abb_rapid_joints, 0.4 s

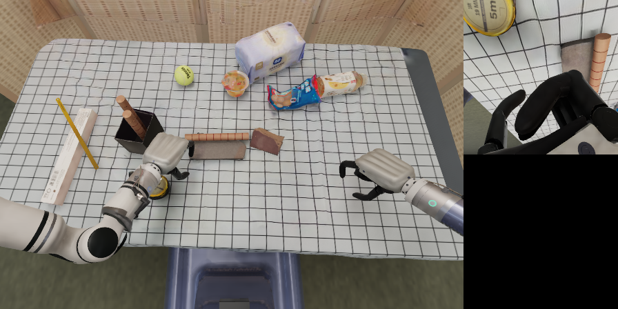R joints 46 -60 -31 -92 -88 70 26, 302 -293 120, -22 46 -86, 90 43 0, 45, tips -9 87 126, -20 126 145, -22 77 84, -37 81 73, -51 82 59. L joints -50 -83 -3 -113 37 70 44, 362 130 103, -4 -43 -90, 98 -20 6, 44, tips -2 86 129, 16 126 148, 16 79 82, 31 83 70, 47 86 60. Camera 142 7 739, 36 1 -93, 1 -100 -1
T_ROB_R: MoveAbsJ [45.8,-60.5,-30.9,-92.2,-87.5,70.4,26.2], vmax, fine, tool0;
T_ROB_R: g_MoveTo 45.0;
T_ROB_R: Set_thumb [-8.6,86.6,125.5];
T_ROB_R: Set_index [-20.2,125.5,145.3];
T_ROB_R: Set_middle [-21.6,76.9,84.5];
T_ROB_R: Set_ring [-37.2,81.5,73.1];
T_ROB_R: Set_little [-51.0,81.7,58.8];
T_ROB_L: MoveAbsJ [-50.1,-83.0,-2.9,-112.9,36.6,70.1,44.2], vmax, fine, tool0;
T_ROB_L: g_MoveTo 43.7;
T_ROB_L: Set_thumb [-2.4,86.3,128.7];
T_ROB_L: Set_index [15.8,125.6,147.9];
T_ROB_L: Set_middle [16.0,79.3,81.7];
T_ROB_L: Set_ring [31.4,83.4,70.3];
T_ROB_L: Set_little [47.1,86.4,59.8];

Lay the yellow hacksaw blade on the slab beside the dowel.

T_ROB_R: g_MoveTo 50.1;
T_ROB_R: Set_thumb [-8.5,86.9,125.3];
T_ROB_R: Set_index [-20.2,124.9,145.2];
T_ROB_L: MoveAbsJ [-42.5,-76.1,1.9,-113.2,48.4,67.6,36.6], vmax, fine, tool0;
T_ROB_L: g_MoveTo 40.7;
T_ROB_L: Set_index [15.8,126.0,148.0];
